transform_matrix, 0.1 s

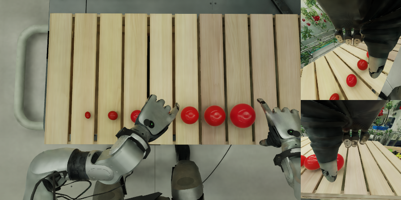R 170 -351 372, -1 2 -100, -100 10 1, 89, tips -18 -54 135, -19 -167 127, 3 -89 86, 15 -87 85, 32 -94 83. L 216 -85 392, -1 0 -100, 66 -75 -1, 89, tips -9 52 136, -12 163 128, 9 88 86, 22 90 84, 38 96 78. Camera 183 -59 1105, 12 -2 -99, -14 -99 1
right matrix: -0.096 -0.995 -0.007 0.170 -0.995 0.096 0.016 -0.351 -0.016 0.009 -1.000 0.372; gripper: 0.089; thumb: -0.018 -0.054 0.135; index: -0.019 -0.167 0.127; middle: 0.003 -0.089 0.086; ring: 0.015 -0.087 0.085; little: 0.032 -0.094 0.083
left matrix: 0.755 0.656 -0.010 0.216 0.656 -0.755 0.003 -0.085 -0.006 -0.009 -1.000 0.392; gripper: 0.089; thumb: -0.009 0.052 0.136; index: -0.012 0.163 0.128; middle: 0.009 0.088 0.086; ring: 0.022 0.090 0.084; little: 0.038 0.096 0.078

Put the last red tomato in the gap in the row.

right matrix: -0.095 -0.995 -0.006 0.170 -0.995 0.095 0.017 -0.351 -0.016 0.008 -1.000 0.372; gripper: 0.093; thumb: -0.018 -0.055 0.135; index: -0.019 -0.167 0.128
left matrix: 0.749 0.662 -0.011 0.215 0.662 -0.749 0.006 -0.080 -0.004 -0.012 -1.000 0.392; gripper: 0.092; thumb: -0.009 0.053 0.136; index: -0.012 0.162 0.128
